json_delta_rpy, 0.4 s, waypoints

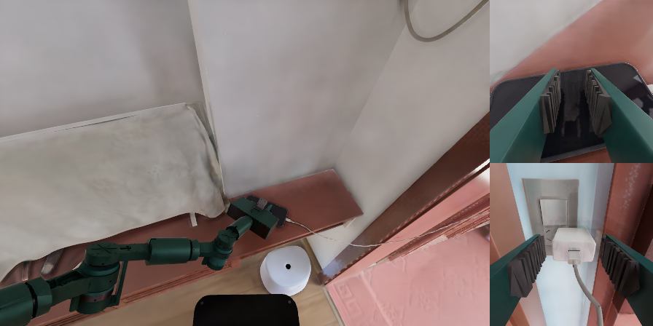R 421 -829 430, 96 28 -4, 28 -96 0, 53. L 468 -81 37, 64 -44 -63, -57 -82 -1, 23. Base. Camera 63 -3 832, 61 0 -79, -1 -100 -1

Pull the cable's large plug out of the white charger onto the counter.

{"right": {"position": {"x": 0.0, "y": -1.3, "z": -3.6}, "rotation": {"roll": 0.8, "pitch": -1.8, "yaw": 1.4}, "grip": 0.38}, "left": {"position": {"x": -0.7, "y": 0.9, "z": -1.9}, "rotation": {"roll": 0.2, "pitch": 0.5, "yaw": 0.7}, "grip": 0.27}}
